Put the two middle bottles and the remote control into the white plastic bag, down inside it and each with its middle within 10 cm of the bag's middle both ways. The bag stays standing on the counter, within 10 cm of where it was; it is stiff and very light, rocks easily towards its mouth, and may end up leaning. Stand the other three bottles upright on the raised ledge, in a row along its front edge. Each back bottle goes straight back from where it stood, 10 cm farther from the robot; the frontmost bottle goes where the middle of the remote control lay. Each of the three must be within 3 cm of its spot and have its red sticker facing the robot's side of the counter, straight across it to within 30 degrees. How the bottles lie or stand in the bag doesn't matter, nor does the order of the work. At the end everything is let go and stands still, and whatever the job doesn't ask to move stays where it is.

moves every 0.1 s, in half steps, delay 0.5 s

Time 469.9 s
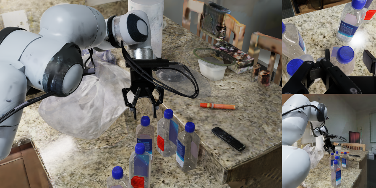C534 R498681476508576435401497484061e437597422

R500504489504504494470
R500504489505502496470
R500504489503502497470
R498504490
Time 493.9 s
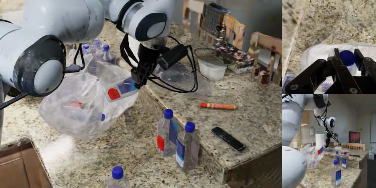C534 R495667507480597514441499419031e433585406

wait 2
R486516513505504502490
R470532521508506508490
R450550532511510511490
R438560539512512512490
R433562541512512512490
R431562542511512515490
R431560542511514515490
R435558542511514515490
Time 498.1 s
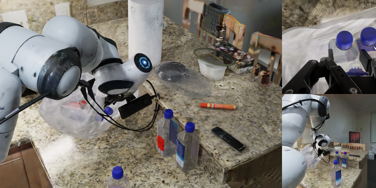C534 R462705531461579547424501435051e438591413

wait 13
R512480486497498497500
R524458475494494496500
R549424456490490491500
R569394443486488488500
R584376437486490487500
R591370433487494486500
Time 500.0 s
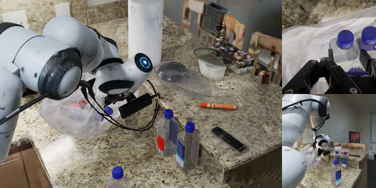C534 R462705531460579547424501435051e438591413

R595378432489500489500
R599386432490504491500
R598418435491506495510
R596444440493508494510
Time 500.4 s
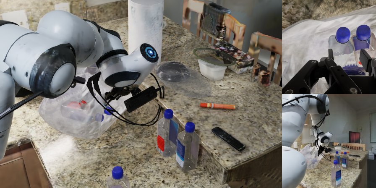C534 R467695526460581543428501431051e435588410

R592464446494508496508
R569482462494506496500
R569492462495504498500
R574498460494504496500
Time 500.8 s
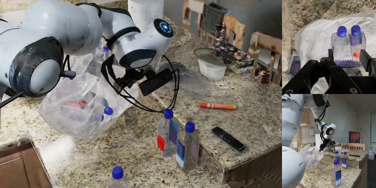C534 R480676517464584539429502430052e431584403

R586502453496504495500
R575504462
R580508462
R585512460497500497500
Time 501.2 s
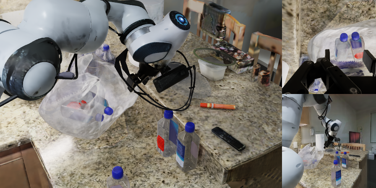C534 R492670509466585540426502433061e432583401

R594512456
R580512464
R582512463497500497500
R586512462
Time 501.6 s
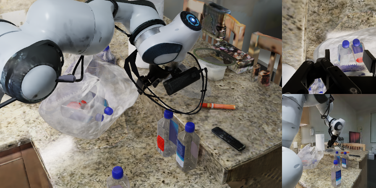C534 R501669502469586540424502435061e434583399

R594512456498500494500
R580512464
R583514461498500496500
R587514459497500497500
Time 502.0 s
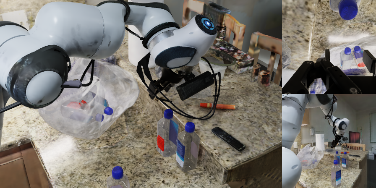C534 R511669496470587540423502437061e437585398

R595514453497502497500
R582512463
R583514461
R587516459497500497500
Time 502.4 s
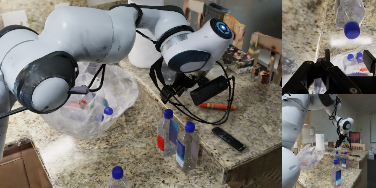C534 R520669490471587540422503438061e442587398

R597516453
R582516463
R586518462498500494500
R590522460
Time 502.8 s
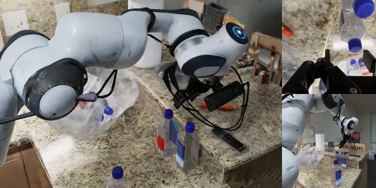C534 R530670483473587540420503440061e446590397

R597524453496502495500
R581522461
R585528460
R586530462497500497500
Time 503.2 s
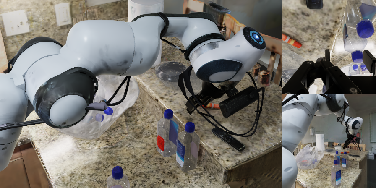C534 R540671477474588540419503441061e452594397

R587532464
R583532465498500494500
R565528475
R556526479
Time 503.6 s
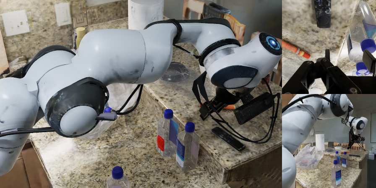C534 R550672471476588540418503443061e457599396

R548524480497500497500
R546522481
R542522482
R541522483
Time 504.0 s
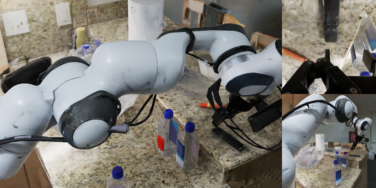C534 R559675466477589540417504444061e463605396

R538522482
R536522483
R536522483
R532520484497502497500
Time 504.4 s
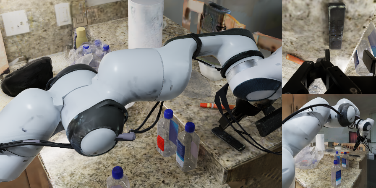C534 R563677464477589540417504444061e467610396

R527518487e515528500
R521516489
R520512490
R518512490
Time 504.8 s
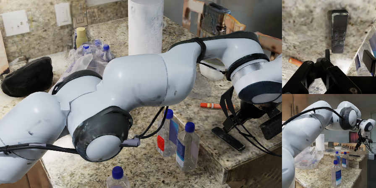C534 R566678463477589540417504444061e469614396

R516512491
R513512495
R509508496
R504504500
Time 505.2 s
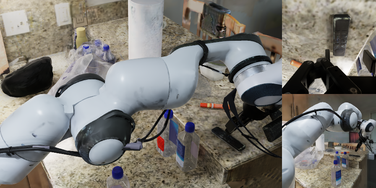C534 R568679462478589540417504444061e470616396

hold
R499496503
R496496502
R498498501
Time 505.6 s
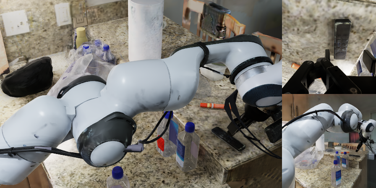C534 R570680461479590539417505444061e471617396

hold
hold
hold
R502518499500496500500
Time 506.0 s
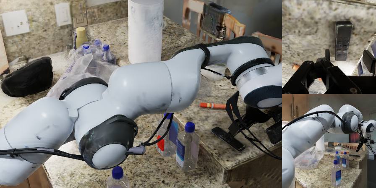C534 R570680461479590539417505444061e471618396

R506536498500492500500
R506536498500492500500
R508542499501492497500
R509540501503492497500
R509538501503492497500
R512534502502492495500
R514530503504492494500
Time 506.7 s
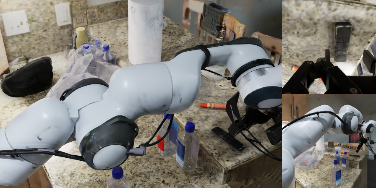C534 R570682461478590538417503444061e472619396

R515522505503494492500
R515518505503494492500
R514518503503496492500
R512522504502496495500
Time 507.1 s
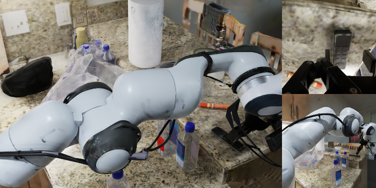C534 R570688460476589537418502443061e473622397

R510524504502496495500
R510520502502496495460
R510514504503496492460
R510508504503494492460
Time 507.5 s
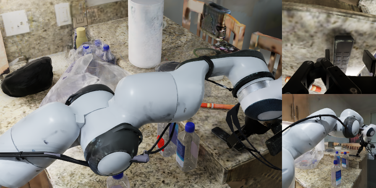C534 R570691460475589537419502442061e474623397

R508506503501494493460
R505506502502496495463
R507506501502496495468
R505506502502496495468
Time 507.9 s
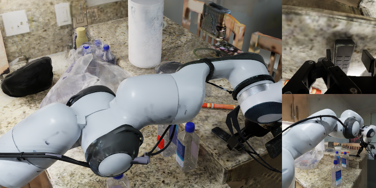C534 R570693460475589537419502442052e474624397

R503506501501498497468
R500506500
R500506500
R500506500
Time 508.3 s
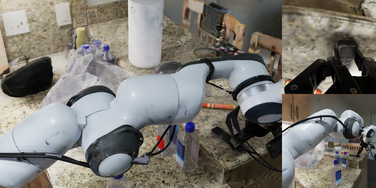C534 R571693460476590538419503441032e474624397

R498506501
R498506501
R498506501
R498506501
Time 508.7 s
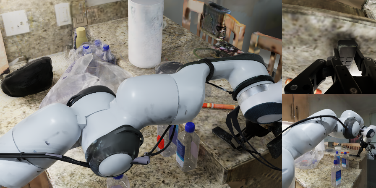C534 R572693461477590538420505440032e474624397

R498506501
R498506501
R498506501
R498506501
R498506501
R486484504500498500490
R473460509501496502490
R445424523502492504490
R419388534500490504490
R402382541500488506490
R393392539499490507490
R391410535499492509490
R410438523499496509490
R410452523500496511490
R408460530500498511490
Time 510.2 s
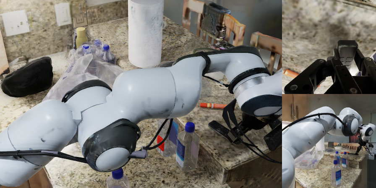C534 R568687465476589538422506438032e472619397

R401460539502498510490
R417464535501500508490
R416466537502500506490
R413470541502502506490
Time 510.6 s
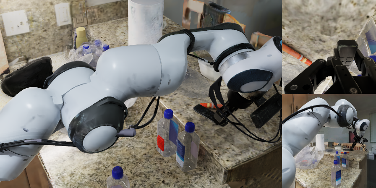C534 R556676471473589536427505432032e465608398

R406474546503502507490
R420476538502502506490
R419478539502502506490
R418478541502502506490
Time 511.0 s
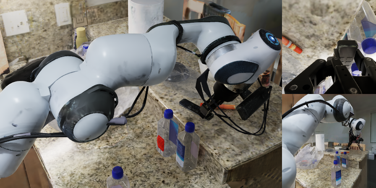C534 R545674476469589534430503429032e460602399

R409478547503502507490
R423478539500504506490
R421478540500504506490
R419476540502504506490
